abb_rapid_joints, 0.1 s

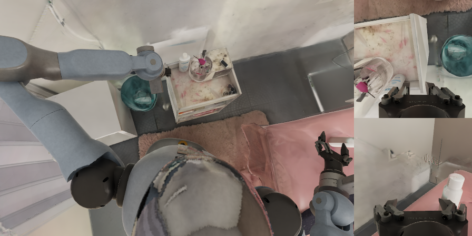R joints -150 61 92 132 74 -5 7, 254 -571 968, 82 -35 -45, -39 -92 1, 84. L joints 131 42 -82 -117 16 3 53, 443 153 847, 30 -7 -95, -28 95 -16, 32. Camera 113 36 1684, 16 3 -99, 17 -98 0
T_ROB_R: MoveAbsJ [-150.1,61.1,91.8,132.3,73.6,-4.8,7.5], vmax, fine, tool0;
T_ROB_R: g_MoveTo 84.3;
T_ROB_L: MoveAbsJ [131.1,42.2,-82.4,-117.2,15.9,2.6,53.2], vmax, fine, tool0;
T_ROB_L: g_MoveTo 31.8;

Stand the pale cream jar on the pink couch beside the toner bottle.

T_ROB_R: g_MoveTo 84.6;
T_ROB_L: MoveAbsJ [125.9,27.7,-71.2,-128.8,36.4,-4.4,48.8], vmax, fine, tool0;
T_ROB_L: g_MoveTo 40.9;
